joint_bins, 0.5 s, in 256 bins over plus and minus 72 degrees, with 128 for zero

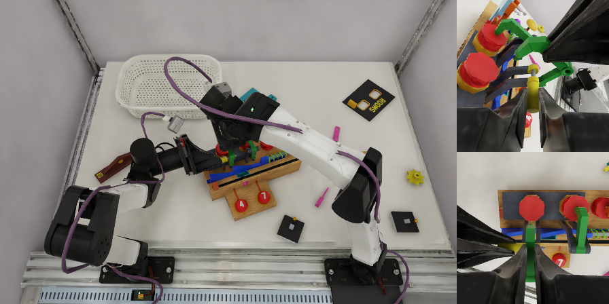R joints 56 115 120 -66 18 31, 283 63 208, 50 21 -84, 37 -93 -1, 10. L joints -12 79 21 58 57 -45, 259 92 167, 36 -93 0, -66 -25 71, 13. Camera -182 46 958, 50 1 -86, 1 -100 -1

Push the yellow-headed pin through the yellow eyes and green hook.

128 128 128 128 128 128 0 133 124 125 127 133 128 0
